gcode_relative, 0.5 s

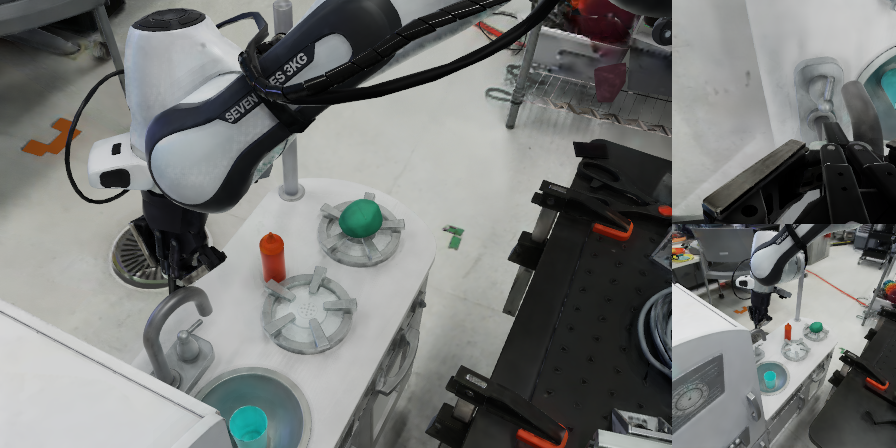R 721 122 139, -1 24 -97, -100 6 2, 0. Camera 309 438 820, 33 -56 -76, -86 -50 0

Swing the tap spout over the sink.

G91 G1 X-46.0 Y12.6 Z0.6 A0.0 B0.1 C0.0 S0.1
